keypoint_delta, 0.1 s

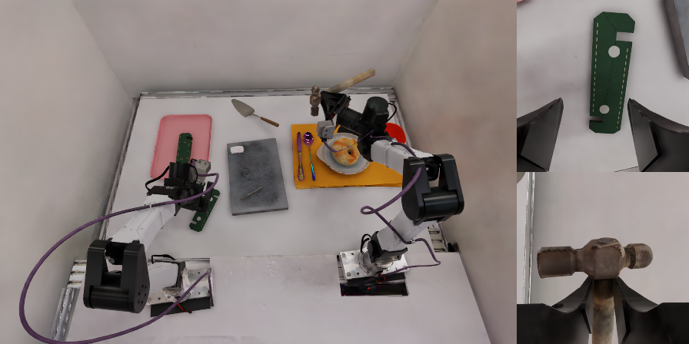R 193 681 652, -80 6 60, -1 -100 8, 19. L -222 885 380, 14 87 47, 96 0 -29, 70. Camera 954, -2 87 49, 100 2 0

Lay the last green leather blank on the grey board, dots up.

R500500500500481501500519498 L505503497510496500504495512
